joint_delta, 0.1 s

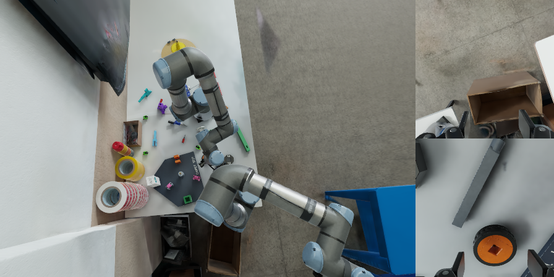R joints 5 -89 -135 -60 86 -12, 121 11 38, 8 -24 -97, 95 30 1, 73. L joints 37 -68 -98 -104 90 -13, -92 643 390, 1 0 -100, 64 77 0, 58. Camera 219 244 1429, -11 -24 -96, -91 42 0

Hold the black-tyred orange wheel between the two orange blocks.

R500489492519498498501
